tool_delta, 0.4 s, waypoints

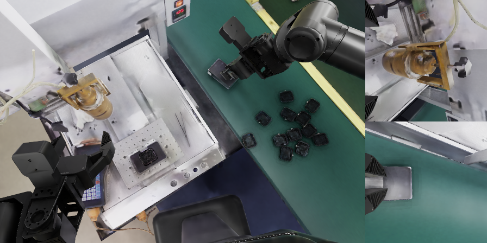R 150 706 357, -28 93 25, 67 -1 75, 17. L -227 543 113, -7 59 81, 99 -2 11, 94. Camera 754, 0 97 25, 100 0 0

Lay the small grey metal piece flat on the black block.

R498500505500500500483
